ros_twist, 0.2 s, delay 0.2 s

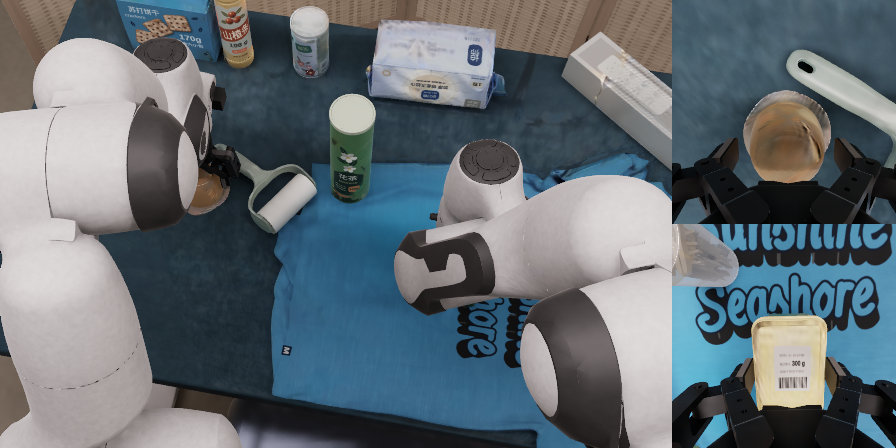R 399 -91 76, 0 -1 -100, -100 -2 0, 61. L 508 340 37, 0 0 -100, -1 -100 0, 85. Camera -115 0 1237, 43 8 -90, 17 -98 0

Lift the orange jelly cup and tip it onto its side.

right_twist: {linear: {x: -0.002, y: -0.001, z: 0.012}, angular: {x: 0.00, y: -0.01, z: 0.00}}
right_gripper: {position: 0.085}
left_twist: {linear: {x: 0.006, y: 0.000, z: 0.002}, angular: {x: 0.00, y: 0.00, z: 0.00}}
left_gripper: {position: 0.032}
